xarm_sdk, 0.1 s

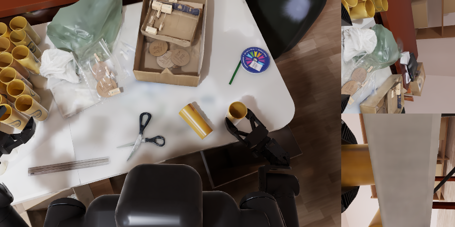R 386 -259 71, 77 64 -1, -64 77 0, 57. L 367 438 252, 89 -37 -26, -39 -92 -2, 94. Camera 59 -22 1138, 30 -1 -95, -3 -100 0
right.set_servo_cartesian([386.3, -259.4, 71.4, -170.6, 89.7, -130.8])
right.set_gripper_position(517)
left.set_servo_cartesian([367.5, 437.5, 252.1, -175.4, -75.0, -27.2])
left.set_gripper_position(850)

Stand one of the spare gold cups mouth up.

right.set_servo_cartesian([386.8, -259.5, 72.1, -119.5, 89.8, -79.9])
right.set_gripper_position(509)
